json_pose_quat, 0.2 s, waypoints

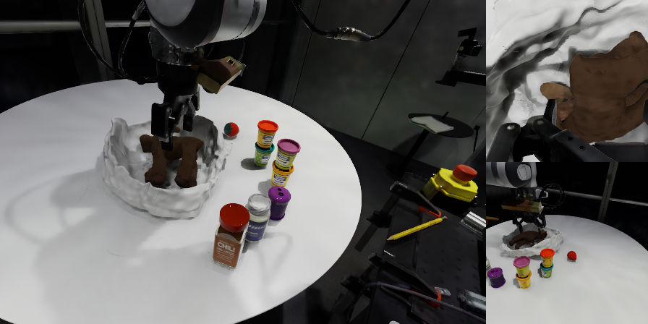R 638 198 83, 2 1 -100, -40 92 0, 84. Camera 278 477 366, 45 -68 -58, -77 -63 14
{"arm": {"position": [0.638, 0.198, 0.083], "rotation": [0.009, -0.204, 0.979, 0.001], "gripper": 0.084}}

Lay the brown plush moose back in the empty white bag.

{"arm": {"position": [0.601, 0.184, 0.156], "rotation": [-0.002, -0.206, 0.979, -0.002]}}
